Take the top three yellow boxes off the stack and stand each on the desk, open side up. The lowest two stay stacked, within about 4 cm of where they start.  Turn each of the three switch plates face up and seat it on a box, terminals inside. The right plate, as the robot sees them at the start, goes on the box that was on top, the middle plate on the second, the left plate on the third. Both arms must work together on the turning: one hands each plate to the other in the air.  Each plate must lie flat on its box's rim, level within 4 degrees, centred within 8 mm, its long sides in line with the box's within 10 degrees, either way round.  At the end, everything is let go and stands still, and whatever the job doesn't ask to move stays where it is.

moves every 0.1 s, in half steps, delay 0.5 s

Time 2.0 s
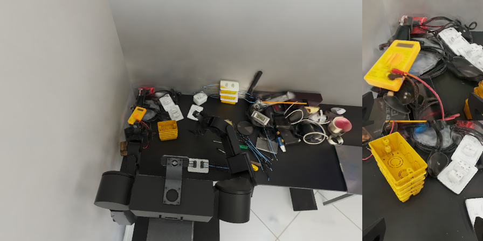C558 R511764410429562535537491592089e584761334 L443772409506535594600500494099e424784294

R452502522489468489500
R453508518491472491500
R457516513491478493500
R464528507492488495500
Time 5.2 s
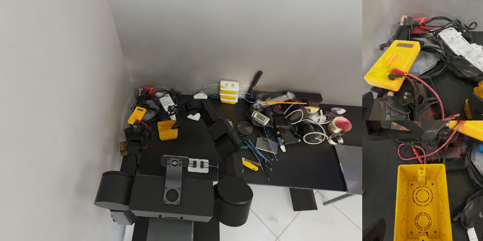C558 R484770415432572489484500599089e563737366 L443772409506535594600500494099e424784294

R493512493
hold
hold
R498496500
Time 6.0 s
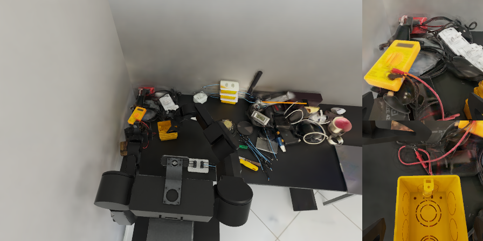C558 R477777412432572488483500599089e560739365 L443772409506535594600500494099e424784294

R498500498500498502487
R498500500500500502487
R500502500500500500487
hold
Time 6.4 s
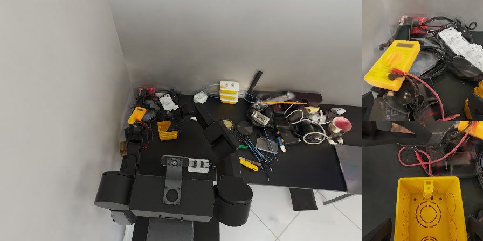C558 R477776412431572488483500599066e560739366 L443772409506535594600500494099e424784294

hold
R498492504
R499482508
R501458512
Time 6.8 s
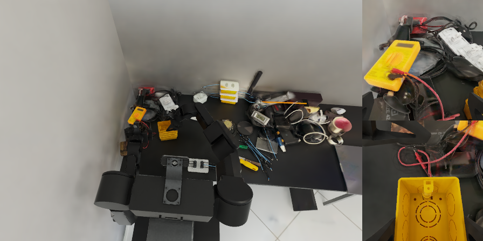C558 R477776412431572488483500599066e560739366 L443772409506535594600500494099e424784294

R501436512
R499446508
R500462504
R502484498
R502494498
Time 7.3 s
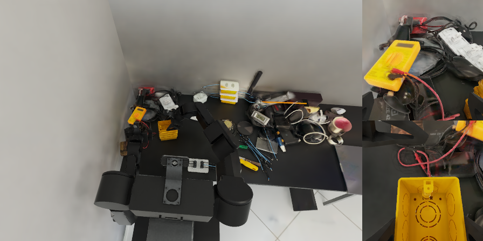C558 R477773413430571487483501599066e560737366 L443772409506535594600500494099e424784294

R502494498e508490503
R500494500e506490504
R502494500
R500492500
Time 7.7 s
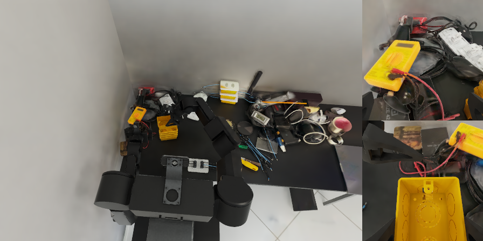C558 R477766414431571488483501599066e560734368 L443772409506535594600500494099e424784294

R500496498
hold
hold
hold
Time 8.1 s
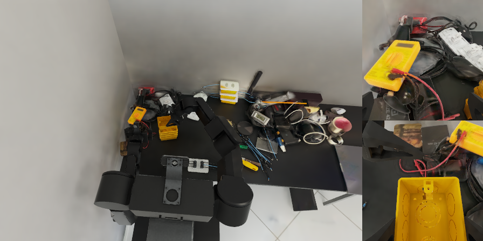C558 R477766414431572488483501599066e561733369 L443772409506535594600500494099e424784294

hold
hold
hold
hold
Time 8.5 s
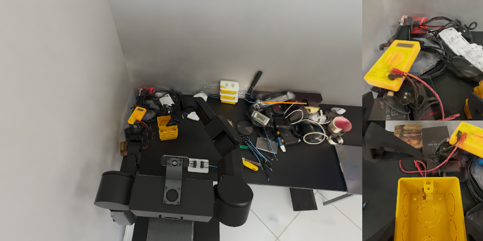C558 R477766414431572488483500599066e562733368 L443772409506535594600500494099e424784294

R502500500500504498490
R504500498500508500490
R507500489500516502490
R513506485498526500490
R516508475498530502490
R516502475500534502490
R514496473502534504490
R512494471502534504490
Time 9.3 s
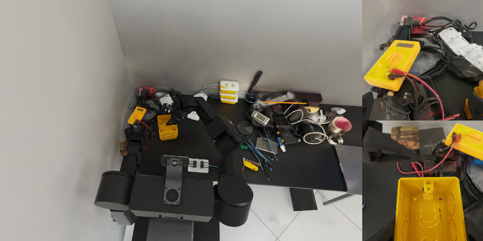C558 R477764415431572492488499599066e564734367 L443772409506535594600500494099e424784294

R514496471500534502490
R514494473500534504490
R516496475502536504490
R518498474500536502490
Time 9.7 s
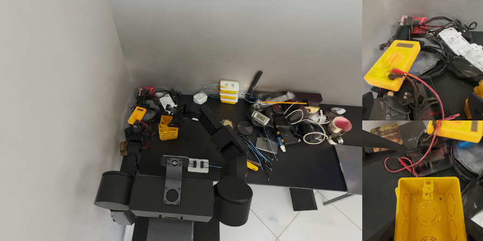C558 R482765413432572509514500599066e571743359 L443772409506535594600500494099e424784294

R516498471498534504490
R516496475500536504490
R514496473500536504490
R510496473498534504490
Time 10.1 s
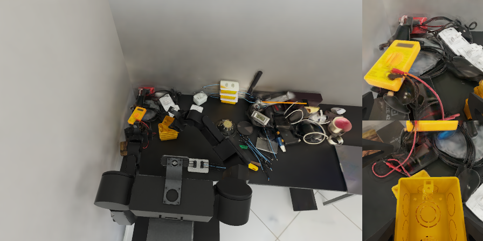C558 R486765410438572531544499590066e575754349 L443772409506535594600500494099e424784294

R504494474498534506490e480528474
R504494474498536506490e478524478
R506502469498532502490
R499504468498532504490
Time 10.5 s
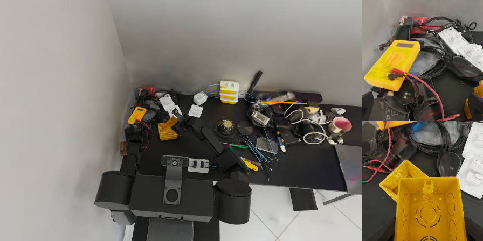C558 R492766408448572546565498576066e574761341 L443772409506535594600500494099e424784294

R502504470496534504490
R502504470496534506490
R504504474498534506490
R502508472494534506490e459520483
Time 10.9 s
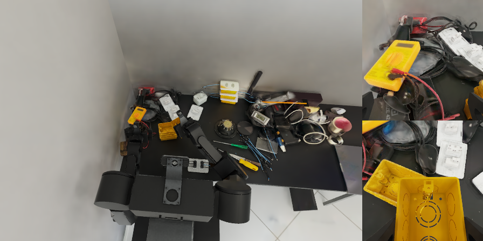C558 R498765405465571561586497552066e570767336 L443772409506535594600500494099e424784294

R504510474494534504490e452520482
R504508476498534504490
R500536476494534506490
R500558480491536509490e416540428
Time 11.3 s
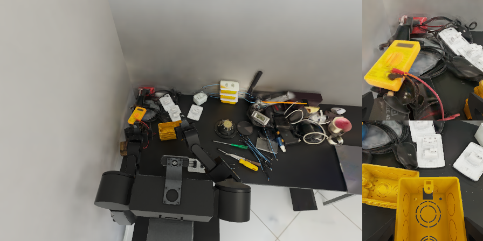C558 R502764402483570569597497526066e563772331 L443772409506535594600500494099e424784294

R503578490492532501490e428532430
R493594489491528507490
R497590490490522501490
R499588490490520501490
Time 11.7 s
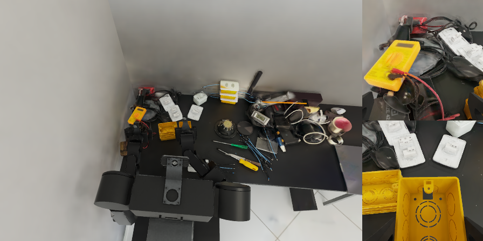C558 R504765398500569573600500501066e553777325 L443772409506535594600500494099e424784294

R497586492492518503490
R493576489490512503490
R495568488490508501490
R495558492494506502490
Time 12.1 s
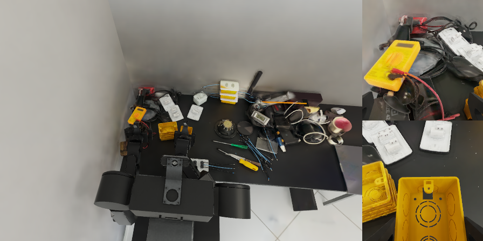C558 R506776397512569571599501483066e543782315 L443772409506535594600500494099e424784294

R495552490492504503490e508500503
R495542488492502501490e515498511
R498526494
R504514500
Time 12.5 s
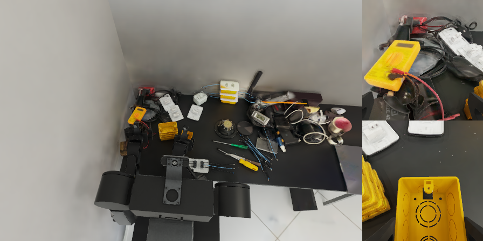C558 R506788397519569569596500474066e540783311 L443772409506535594600500494099e424784294

R500510496
R500510496e507498509
R500510496e507498509
R500508500
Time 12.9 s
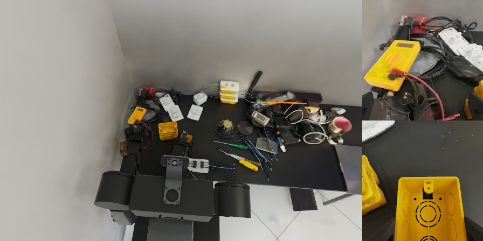C558 R505796396519571568596501472066e541783311 L443772409506535594600500494099e424784294

R502508498498502500525
R500506496498502500525
R500504496498502500519
hold
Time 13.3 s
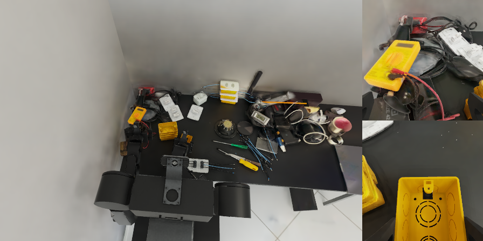C558 R505796396519571568596501472066e542783311 L443772409506535594600500494099e424784294

hold
hold
hold
R498494498
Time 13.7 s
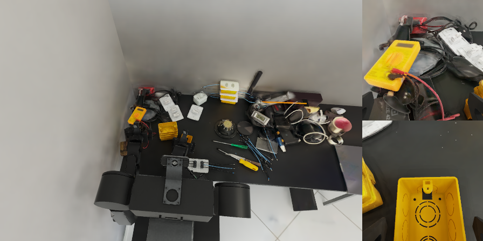C558 R506797396520571568596500472089e542783312 L443772409506535594600500494099e424784294

R498488496
R493474493500498502500
R489460491502494502500e511496513
R488450495504486504500e526494518
R492450505506478502500
R499460512506472502500
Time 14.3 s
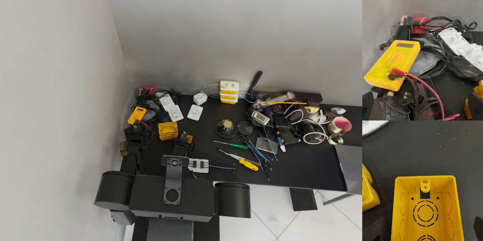C558 R506797396521572566596499471089e543783312 L443772409506535594600500494099e424784294

R495468514504464502500
R497470518504462500500
R500468522506464500500
R496468520506464500500
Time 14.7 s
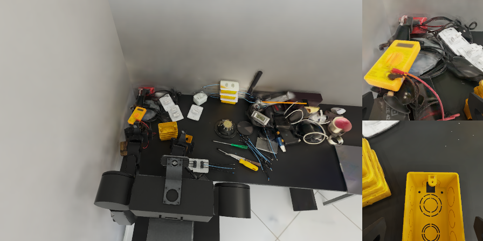C558 R503791394515573567598500479089e546782314 L443772409506535594600500494099e424784294

R495470518506462500500
R497470518504462500500
R501470518504464500500e550474522
R500470520506464502500e546474524
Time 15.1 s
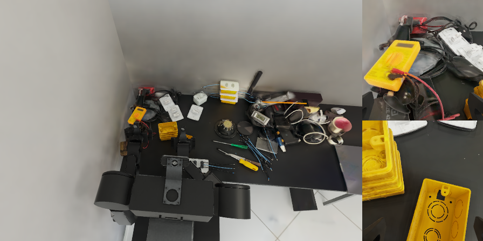C558 R501788397496574568600501506089e557779319 L443772409506535594600500494099e424784294

R500472520504466502500
R506472524504466498500
R504472528504466500500
R506478528504466500500
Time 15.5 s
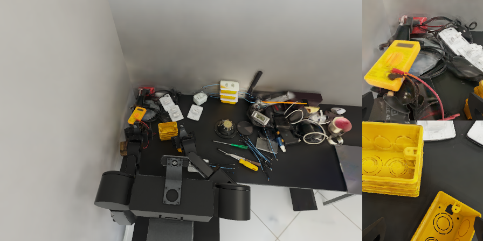C558 R498785399476573564594500535089e567774324 L443772409506535594600500494099e424784294

R508484525502466498500
R508486525502468498500
R506484528502468498500
R506486526500466496500
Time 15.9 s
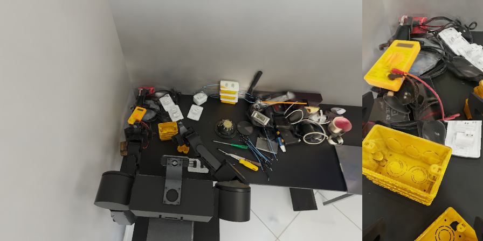C558 R496780401459572556582502557089e575769329 L443772409506535594600500494099e424784294

R506488528502466496500
R504490526500466498500
R504492524498468498500
R506492526500468496500
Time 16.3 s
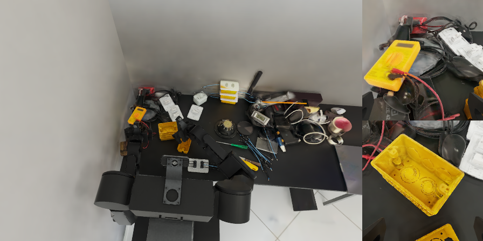C558 R494776405443571542560501580089e582759338 L443772409506535594600500494099e424784294

R504490526500466498500
R500488526500466498500
R496488526498468498500
R488486523498466500500
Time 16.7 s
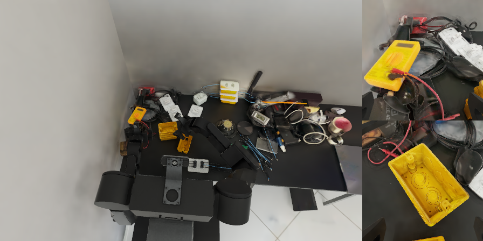C558 R492773407434571525535500593089e584750347 L443772409506535594600500494099e424784294

R488488525498466498500
R488496523498474498500
R484502521498480500500e449474534
R485512509498488498500
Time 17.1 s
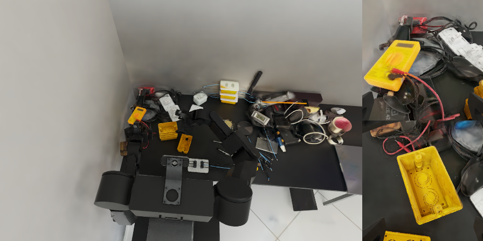C558 R493771410431572509512499599089e583741355 L443772409506535594600500494099e424784294

R483510507
R488506503
R486506499500498502500
R482506497
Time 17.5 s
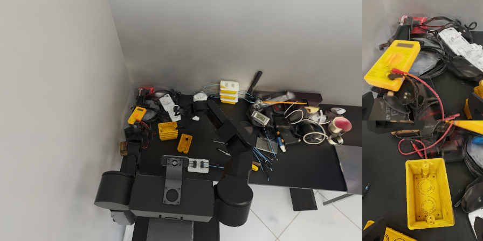C558 R491769413432572491485499599089e574732365 L443772409506535594600500494099e424784294

R484502497
R490500497
R494500496e498494504
R496500496e498494504
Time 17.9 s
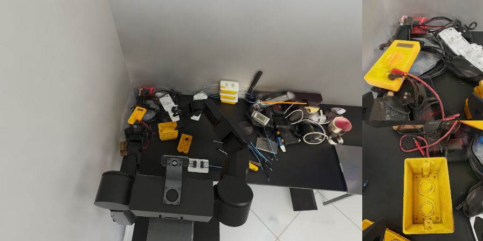C558 R489771414432573490485500599089e571731366 L443772409506535594600500494099e424784294

R500504496
R498496500
R498496500
hold
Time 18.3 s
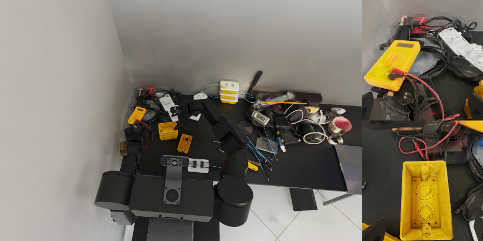C558 R487771414431572489484500599089e569732367 L443772409506535594600500494099e424784294

R494502500
R490508499
R490512497
R484512495
R484510497
R488514497
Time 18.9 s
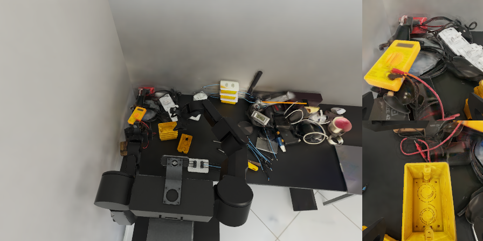C558 R486772413431572489484500599089e569731367 L443772409506535594600500494099e424784294

R490516495
R492514495e494498502
R494510494e496496502
R500510494
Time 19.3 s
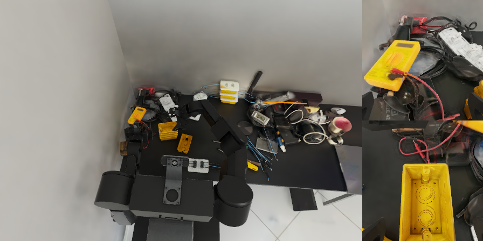C558 R485773414432573489483499599089e568732367 L443772409506535594600500494099e424784294

hold
hold
R492508499
R488516497
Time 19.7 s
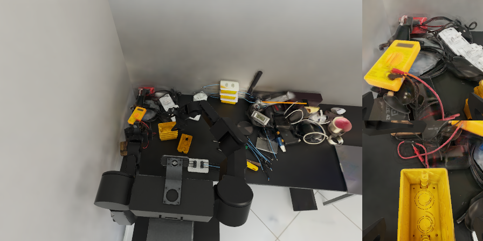C558 R483775413431572489483500599089e567732367 L443772409506535594600500494099e424784294

R478526496
R469530490
R471530488
R481528489
R490520495
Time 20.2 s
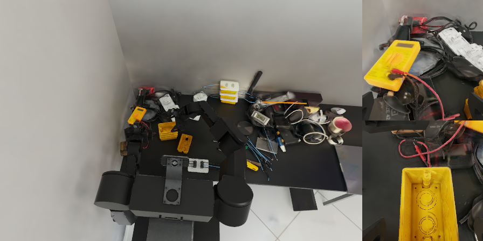C558 R483776413432572489484499599089e566732367 L443772409506535594600500494099e424784294

R492514495
R493510493
R493510493
R496510494
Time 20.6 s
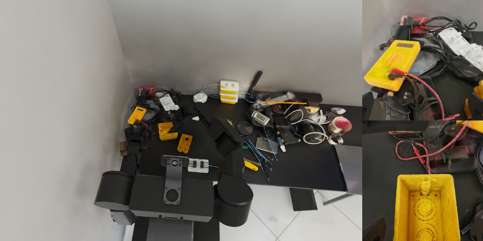C558 R478779413432572489483499599089e563734368 L443772409506535594600500494099e424784294

R496508494
R496508494498498500463
R496506494498498500463
R498506498500500500476
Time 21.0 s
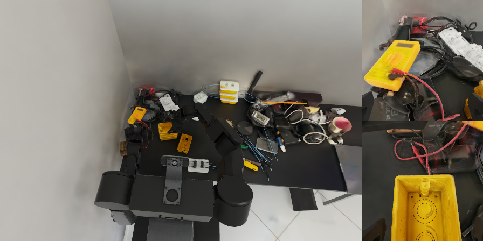C558 R478780413432572489484499599089e562734368 L443772409506535594600500494099e424784294

R500502498500500500487
R502504498500500500487
R500502496498500500487
R502504498
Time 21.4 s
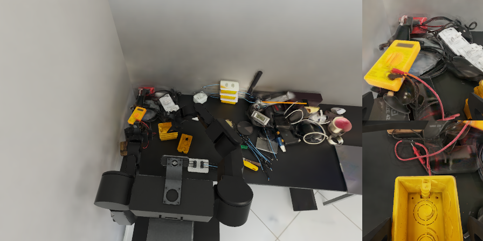C558 R477781413431572489483499599066e562734368 L443772409506535594600500494099e424784294

hold
R500492504
R501484508
R499458512
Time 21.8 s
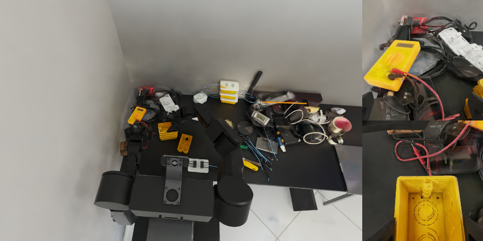C558 R477781413431572489483499599066e561734368 L443772409506535594600500494099e424784294

R497434516
R499434518506498502490
R499442514508498501490
R500468506
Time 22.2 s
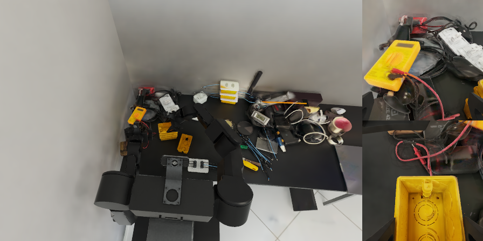C558 R477781412431572488484501599066e561734368 L443772409506535594600500494099e424784294

R505480508
R509486511
R509486511
R509486511
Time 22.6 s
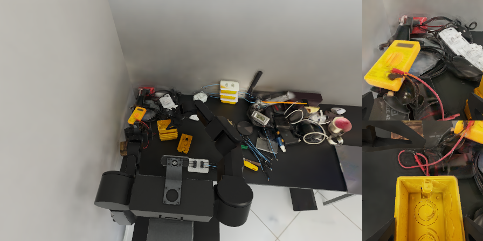C558 R476772413431571487483502599066e561731369 L443772409506535594600500494099e424784294

R509486511
R507488507
R502492502
R498496500
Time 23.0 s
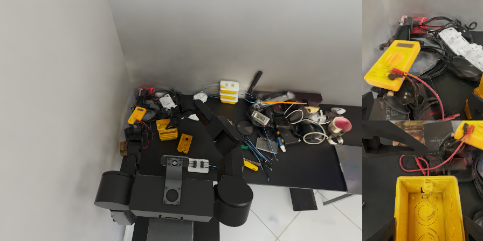C558 R476772413431571487483502599066e562731369 L443772409506535594600500494099e424784294

hold
hold
hold
hold
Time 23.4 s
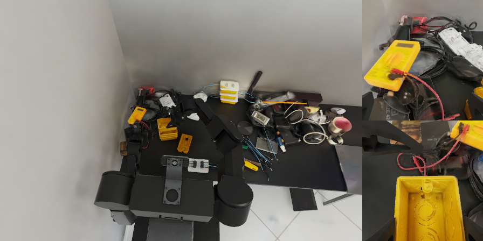C558 R477770414431572488483500599066e562730370 L443772409506535594600500494099e424784294

hold
R506498504500504500490
R514496505500508500490
R535490509500518502490
R551490514500526502490
R565490515500530502490
R565488515498534502490
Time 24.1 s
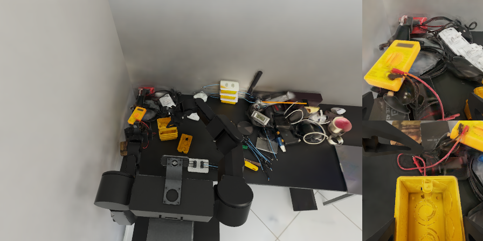C558 R477770414431572489484500599066e564730369 L443772409506535594600500494099e424784294

R539488505500520502490
R538486503502520502490
R549484512500530502490
R542488503500520504490
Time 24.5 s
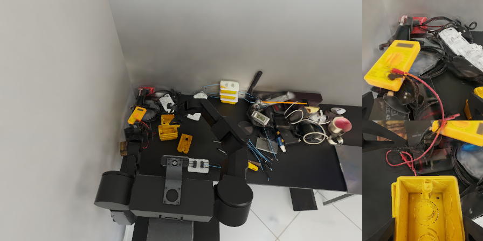C558 R486767419431572502503500600066e571731366 L443772409506535594600500494099e424784294

R551496510500522502490
R553500516500530502490
R553522510500528502490
R557550511500528500490
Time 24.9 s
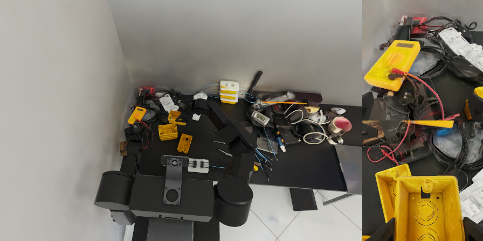C558 R494765423432572514520499598066e579733362 L443772409506535594600500494099e424784294

R532544503498516500490
R516548497496508502490
R516558503500510502490e494534478
R527578506498514500490e494538474
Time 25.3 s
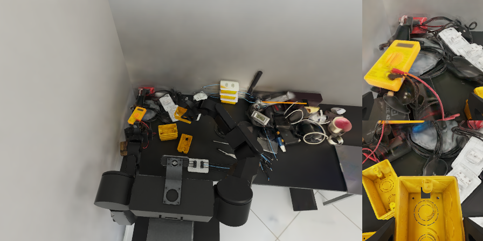C558 R504763426436572527538499592066e586736356 L443772409506535594600500494099e424784294

R518566497492510503490
R512560499494508500490
R508562505500508500490
R508564501496506500490
